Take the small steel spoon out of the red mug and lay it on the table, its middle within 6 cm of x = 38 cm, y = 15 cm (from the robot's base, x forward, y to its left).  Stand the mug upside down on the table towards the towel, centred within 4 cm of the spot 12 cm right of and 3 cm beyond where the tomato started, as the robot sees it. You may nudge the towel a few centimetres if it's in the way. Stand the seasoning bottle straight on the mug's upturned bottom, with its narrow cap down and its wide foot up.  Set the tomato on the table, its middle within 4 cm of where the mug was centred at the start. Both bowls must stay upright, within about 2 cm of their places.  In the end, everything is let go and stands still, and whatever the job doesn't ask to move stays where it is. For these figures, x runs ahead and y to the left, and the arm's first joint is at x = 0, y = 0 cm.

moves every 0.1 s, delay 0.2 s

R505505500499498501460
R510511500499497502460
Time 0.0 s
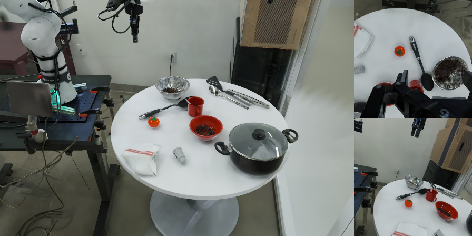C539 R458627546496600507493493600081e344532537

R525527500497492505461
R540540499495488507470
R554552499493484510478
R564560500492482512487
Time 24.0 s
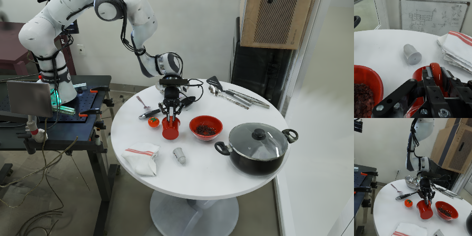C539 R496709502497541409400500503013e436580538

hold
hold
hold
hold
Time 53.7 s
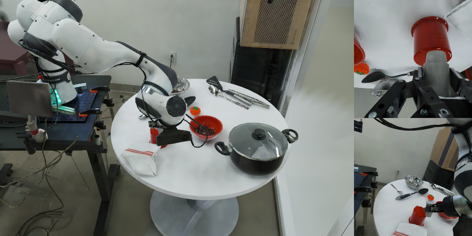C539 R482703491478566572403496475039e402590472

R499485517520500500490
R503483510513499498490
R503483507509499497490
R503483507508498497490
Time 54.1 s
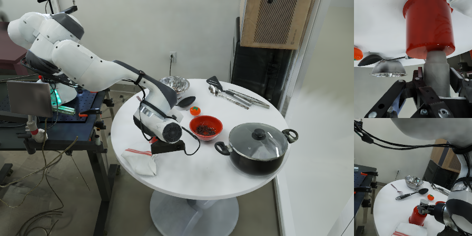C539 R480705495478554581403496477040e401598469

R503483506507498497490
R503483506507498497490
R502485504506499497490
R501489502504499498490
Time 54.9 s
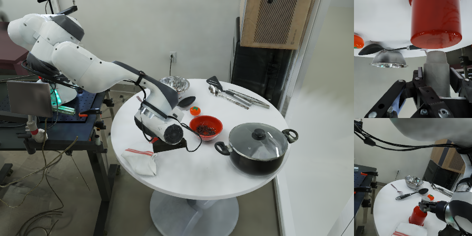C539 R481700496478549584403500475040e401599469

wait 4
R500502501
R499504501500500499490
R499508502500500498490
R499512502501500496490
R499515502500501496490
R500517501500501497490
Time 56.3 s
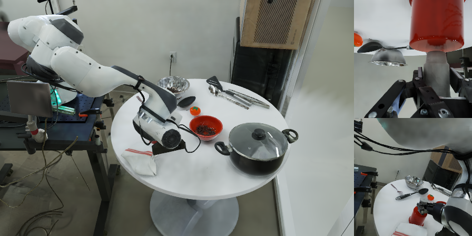C539 R480703498479546586403504474040e401602468

R502508497496501499490
R502508497497501499490
R502508497497500499490
R500507498
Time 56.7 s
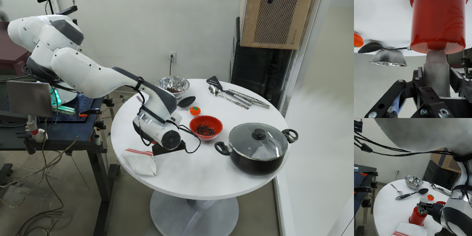C539 R481704497480547586403504475040e401603468

R499506499
R499505499
R499505499
R499505499
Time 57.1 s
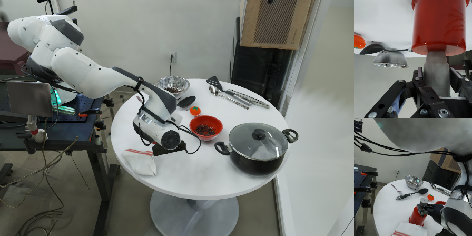C539 R481705497481548586403505476040e401603468

R499505499
R499504500
R499502500
R500501500
R500500500
R500500500498500500525
R500500500498500500526
R500500500498500500526
R499498501499499500521
R498496502499499501513
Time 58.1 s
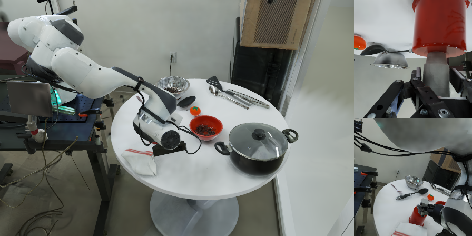C539 R482706497482549585403505476052e401603468

R498496502
R498496501
R498496500
R498497499
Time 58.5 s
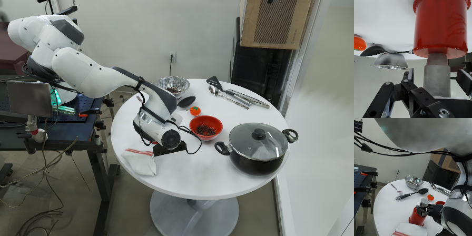C539 R482705497481549585403505475065e401602468

R498498499
hold
hold
hold
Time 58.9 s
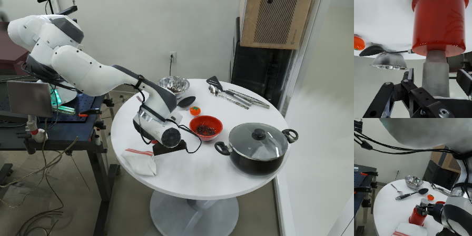C539 R481705497480550584403504475065e401601468

R502497497
R503495492
R506486480
R509477469
R511463459
R512452455
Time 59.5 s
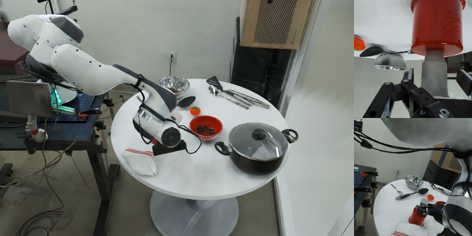C539 R481703494481551584403504475065e401600468

R512454464
R511459474503500500500
R509474487504500500500
R506486495504500501500
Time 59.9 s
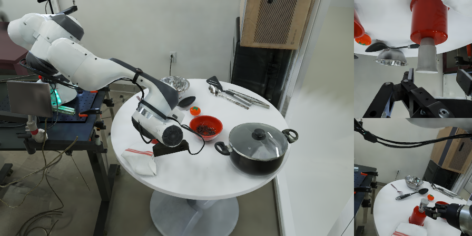C539 R483691481481552583403504475065e401598469

R504494500505500501500
R503497501505501501500
R503497500505501501500
R503498499505501501500
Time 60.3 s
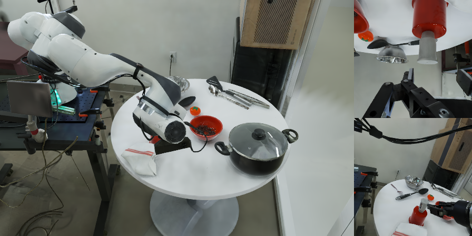C539 R484688480480553583404504474065e403598470

R503499498504501500500
R504500498
R504500498
R503499499
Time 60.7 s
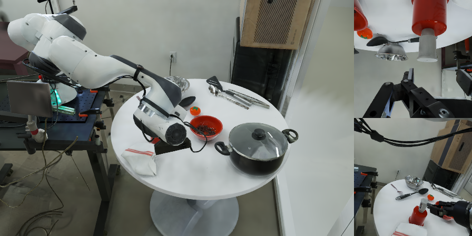C539 R484688480480549585403504474065e403600470

R502498500
R501498500
R500498501
hold
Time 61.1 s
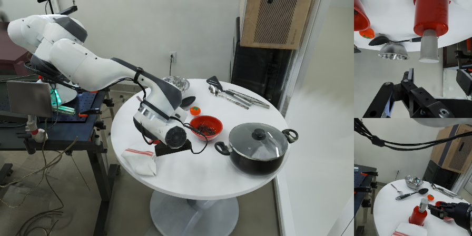C539 R485688480480549585403505475065e404601470

hold
R498500500
R498500500
R498500500
R498500500
R498500500
R498500500
R498500500
R498500500
R498500500
R498500500
R498500500
R498500500
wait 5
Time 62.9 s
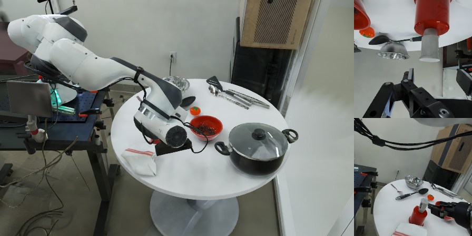C539 R485687480480549585403504475065e403601470

hold
hold
hold
hold
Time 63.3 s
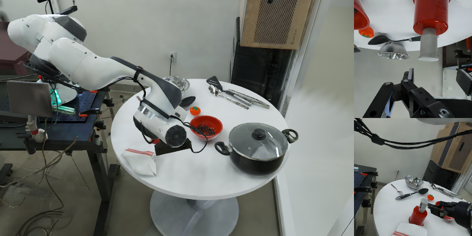C539 R485687480480549585403504475065e403601470

done
